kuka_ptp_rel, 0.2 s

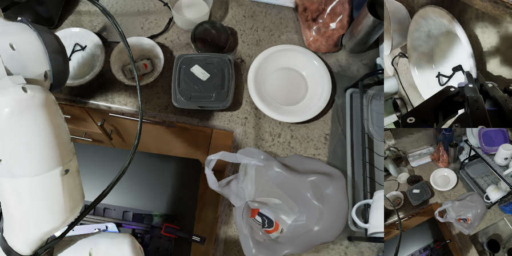R joints 104 55 37 -97 -70 92 65, 501 271 41, 23 -72 -66, -21 62 -75, 7. Camera 66 -196 1036, 28 3 -96, 12 -99 0

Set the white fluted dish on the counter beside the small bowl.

PTP_REL {A1 0.02, A2 -0.02, A3 -0.02, A4 0.04, A5 0.10, A6 -0.07, A7 -0.01}
GRIP(3.8)
